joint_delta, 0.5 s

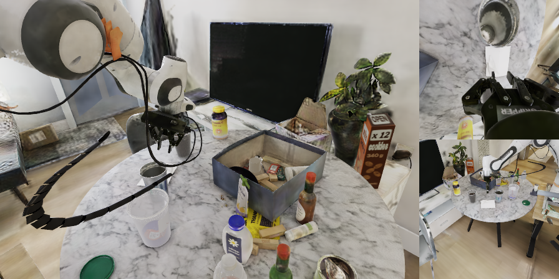R joints -4 44 25 -91 -3 131 -10, 637 252 133, -13 24 -96, -43 86 27, 40. Camera 154 -421 604, 65 59 -49, 64 -77 -8

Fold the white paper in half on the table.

R499492500491498503504499
